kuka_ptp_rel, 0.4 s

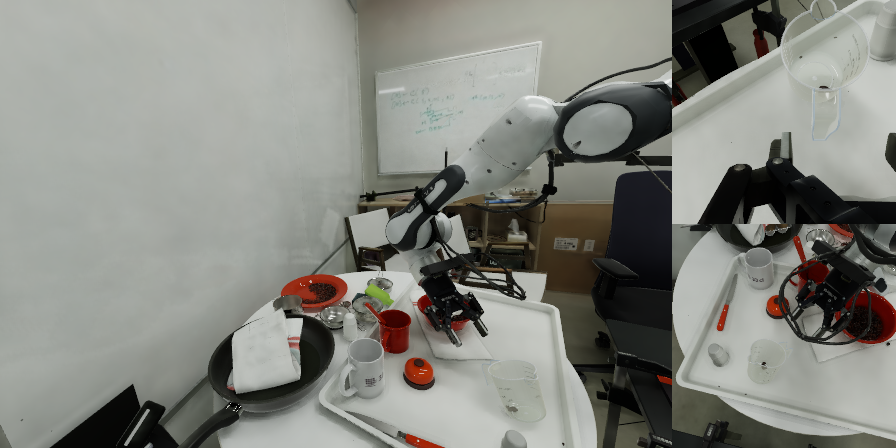R joints -7 54 -11 -86 23 84 15, 464 -52 89, -67 49 -57, 64 76 -9, 70. Camera 406 559 528, 55 -80 -25, -83 -55 -7

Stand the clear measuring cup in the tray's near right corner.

PTP_REL {A1 1.17, A2 -1.81, A3 0.14, A4 -5.76, A5 0.50, A6 3.66, A7 -0.70}
GRIP(51.7)
